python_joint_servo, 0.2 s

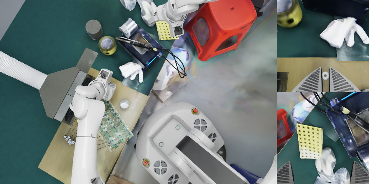R joints 82 -27 -162 -95 8 11 39, 601 -309 191, 29 -18 -94, 51 86 -1, 119. L joints -16 38 78 -85 -32 54 -44, 582 59 57, 13 -36 -92, -94 -33 0, 14. Camera 333 120 1074, 12 -12 -98, -71 -70 0
right.servo_j([1.440, -0.471, -2.831, -1.649, 0.131, 0.197, 0.675])
right.gripper.move(0.119)
left.servo_j([-0.285, 0.666, 1.367, -1.491, -0.554, 0.936, -0.766])
left.gripper.move(0.014)

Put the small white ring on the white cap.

right.gripper.move(0.120)
left.servo_j([-0.236, 0.886, 1.318, -1.788, -0.622, 1.020, -0.709])
left.gripper.move(0.010)
